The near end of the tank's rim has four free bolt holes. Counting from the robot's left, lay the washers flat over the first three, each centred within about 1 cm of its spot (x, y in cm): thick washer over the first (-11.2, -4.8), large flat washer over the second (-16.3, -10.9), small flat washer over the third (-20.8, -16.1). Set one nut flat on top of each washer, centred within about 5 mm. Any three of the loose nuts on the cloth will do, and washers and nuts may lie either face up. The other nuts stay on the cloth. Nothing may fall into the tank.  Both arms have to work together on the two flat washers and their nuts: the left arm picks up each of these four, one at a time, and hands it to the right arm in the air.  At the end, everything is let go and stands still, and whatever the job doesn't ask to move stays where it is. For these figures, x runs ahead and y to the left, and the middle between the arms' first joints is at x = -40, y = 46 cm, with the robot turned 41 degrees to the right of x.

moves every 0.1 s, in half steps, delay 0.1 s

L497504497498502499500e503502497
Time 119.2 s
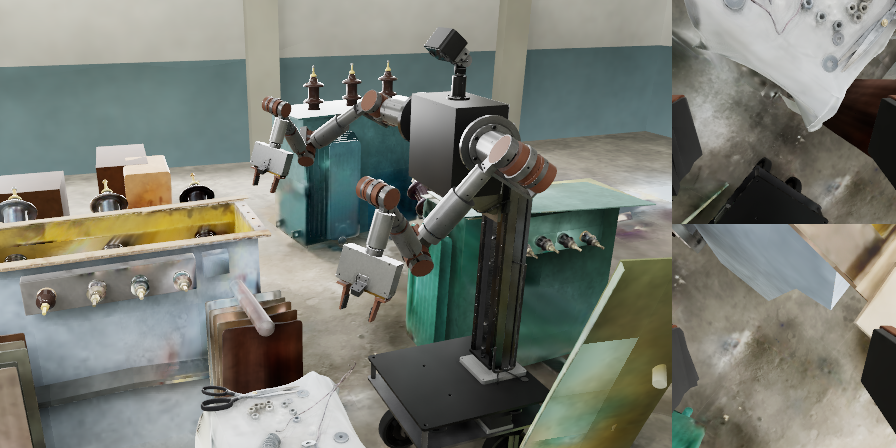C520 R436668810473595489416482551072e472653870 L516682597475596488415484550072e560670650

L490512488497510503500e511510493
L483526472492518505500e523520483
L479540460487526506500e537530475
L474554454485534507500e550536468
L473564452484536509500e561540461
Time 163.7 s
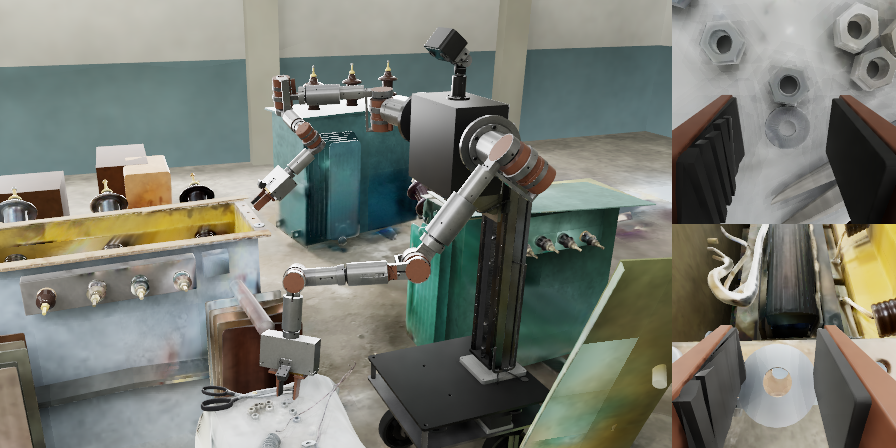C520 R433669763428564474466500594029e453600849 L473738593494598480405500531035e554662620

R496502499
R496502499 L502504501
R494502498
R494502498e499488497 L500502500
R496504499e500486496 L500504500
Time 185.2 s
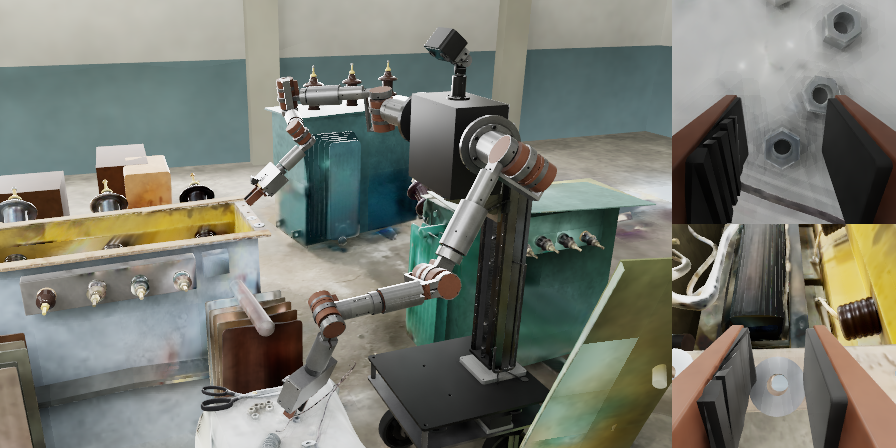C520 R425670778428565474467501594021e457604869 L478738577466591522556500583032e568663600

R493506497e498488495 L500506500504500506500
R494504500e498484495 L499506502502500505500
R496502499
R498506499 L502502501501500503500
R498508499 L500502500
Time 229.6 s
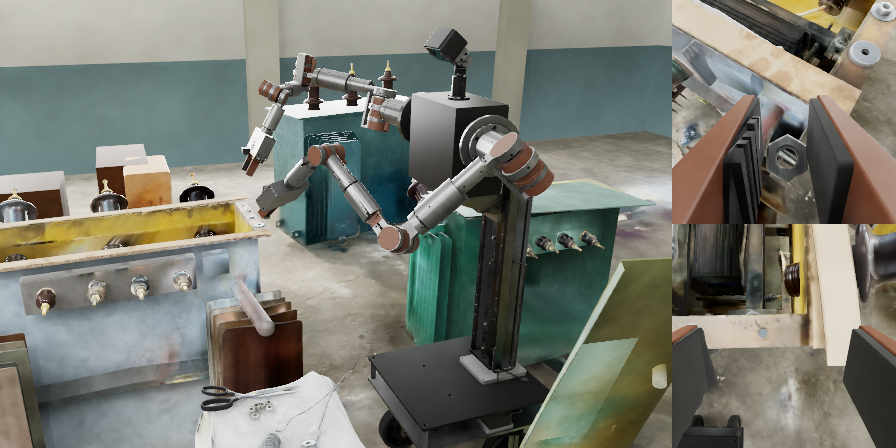C520 R422651803454587483466500594056e468585892 L447655710445571543561499579018e539649642

L490464545499512502500
L494476534500510500500
L496488518
L498496506e495486492
Le496492488
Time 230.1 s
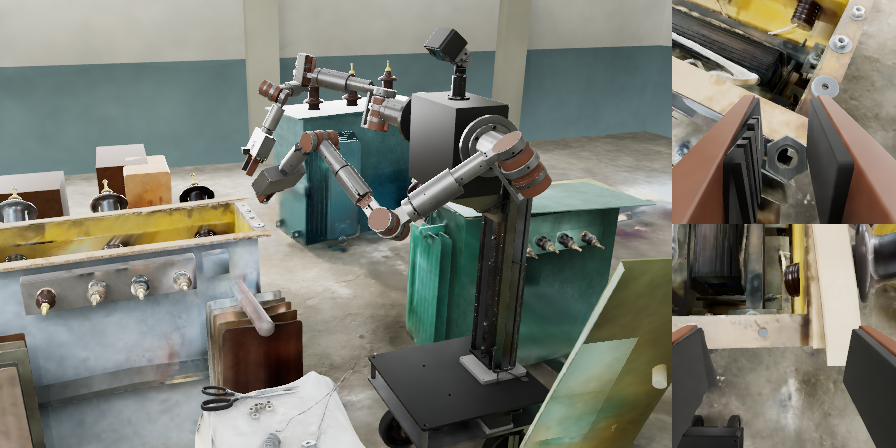C520 R422651803454587483466500594056e468585892 L446648720449571548568500573018e533638643

hold
hold
hold
L497510514e501502509
L486540544e504510536
L480572578501500498500e510516566
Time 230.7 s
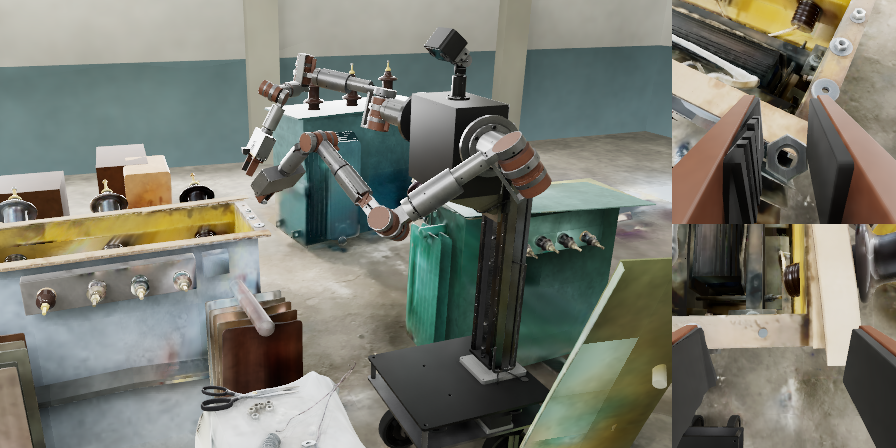C520 R422651803454587483466500594056e468585892 L445649720448571548568500573018e533638643

L485588597e513518580
L493580593e515516574
L501552560e512510547
L503522527e506506519
L502506505
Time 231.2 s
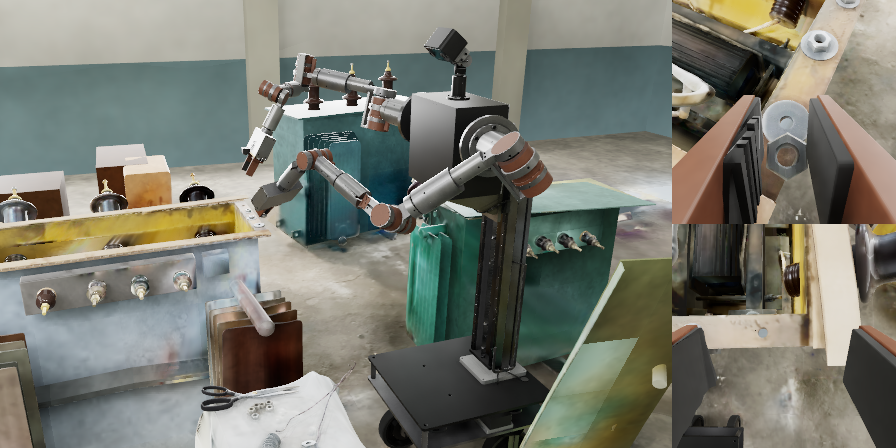C520 R422651803454587483466500594056e468585892 L441667741449571548568499573018e536641660

hold
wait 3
L494504504
L490508509
L491508512e486476486
L492508510e482472479
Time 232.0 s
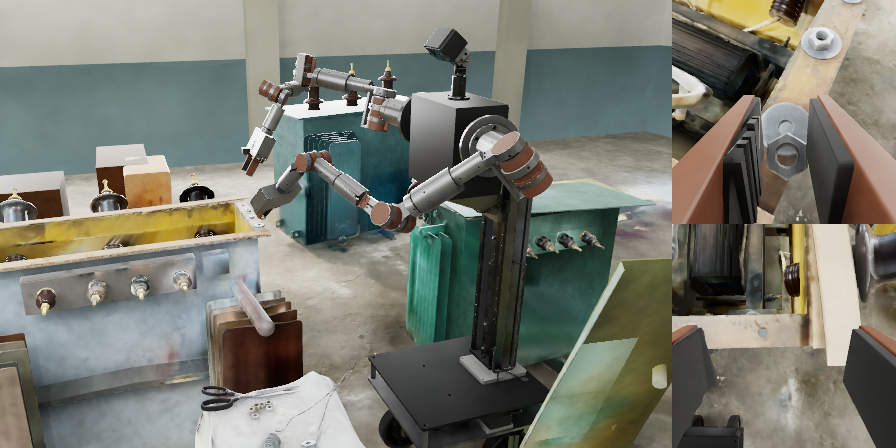C520 R422651803454587483466500594056e468585892 L440669743449571548568499573018e536640661

L490508503
L492508505
L493506506
L495504507e490482492
L496504505e491482490
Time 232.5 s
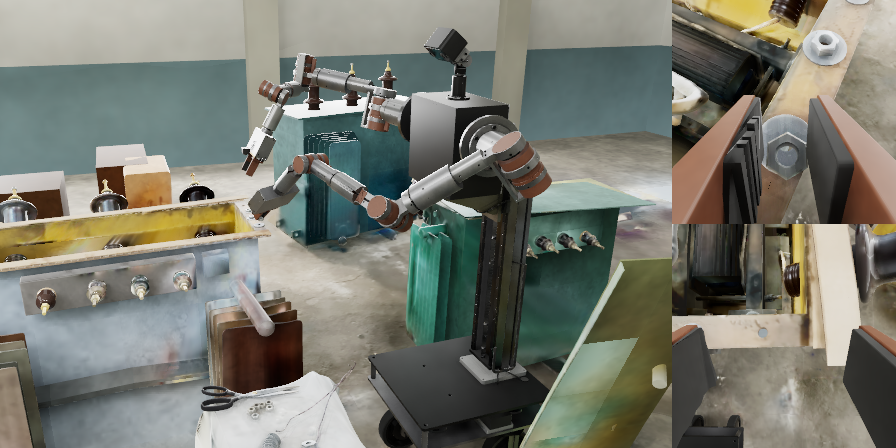C520 R422651803454587483466500594056e468585892 L438671744449571548568499573018e534636660

L494504500
L495504502
L497504503
L499504504
L499506502
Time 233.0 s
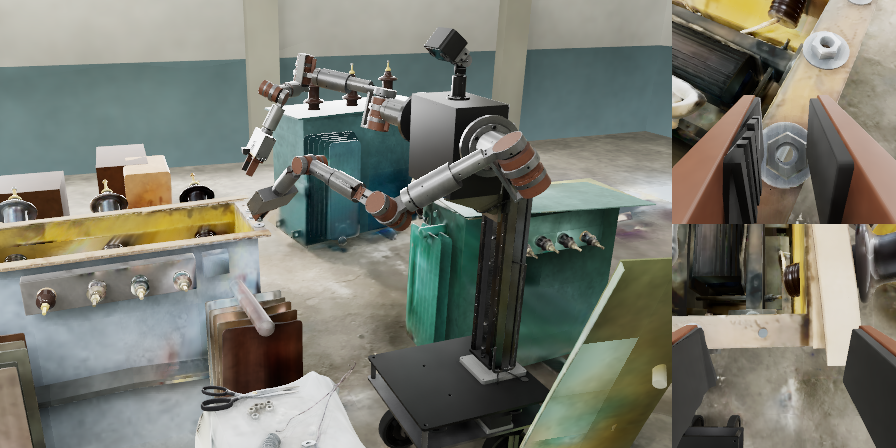C520 R422651803454587483466500594056e468585892 L437672745449571548568499573018e532633660

L499506502
L499504502
L500504500
L500504500
L500506500
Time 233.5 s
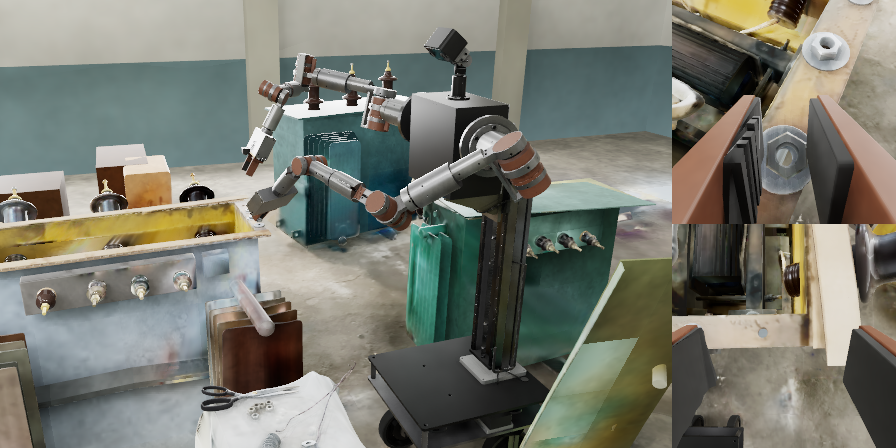C520 R422651803454587483466500594056e468585892 L437673746449571548568499573018e532633660

L498506499
L497504501
L499504502
L499504502
L500504500
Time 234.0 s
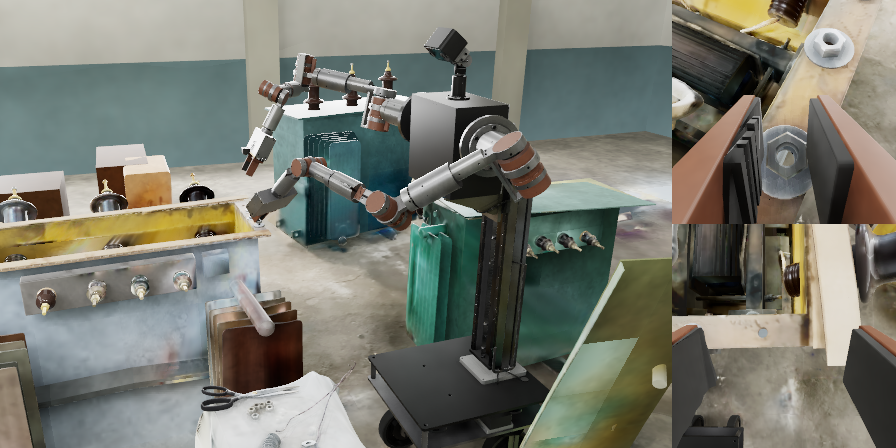C520 R422651803454587483466500594056e468585892 L437674746449571548568499573018e533634661

hold
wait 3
L501504498
L501506496
L501504498500502500517
L500502500500502500517
